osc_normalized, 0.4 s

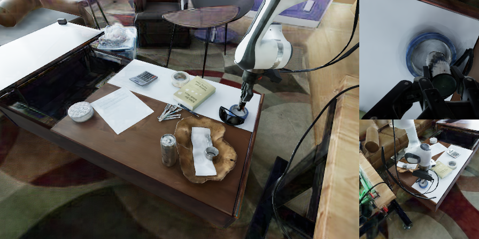R 443 -193 89, -5 10 -99, -46 88 11, 35. Camera 329 501 674, 37 -54 -76, -81 -59 2

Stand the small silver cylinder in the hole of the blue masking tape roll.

[-0.003, -0.001, -0.081, 0.000, 0.000, 0.000, 1.00]
